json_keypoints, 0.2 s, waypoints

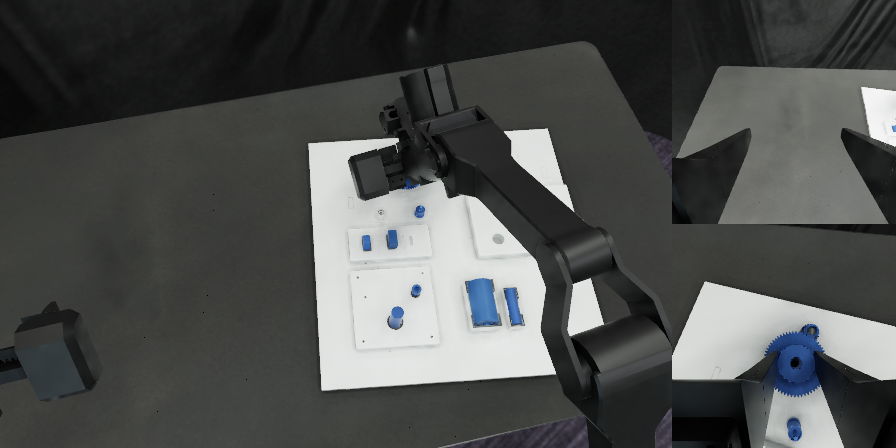R 571 -208 47, 53 4 -85, 7 -100 0, 30. L 357 241 291, 77 -2 -64, -1 -100 2, 86. Camera 152 -6 749, 44 -10 -89, -25 -97 -1
{"right": {"points": [507.9, -212.6, 149.0, 569.5, -183.2, 47.2, 573.0, -233.0, 47.2]}, "left": {"points": [264.4, 243.4, 367.6, 356.2, 187.9, 292.0, 357.5, 293.9, 290.1]}}

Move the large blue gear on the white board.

{"right": {"points": [509.8, -212.7, 143.8, 569.9, -186.2, 41.0, 573.0, -229.9, 40.9]}, "left": {"points": [264.4, 243.3, 367.7, 356.2, 187.8, 292.1, 357.5, 293.8, 290.2]}}
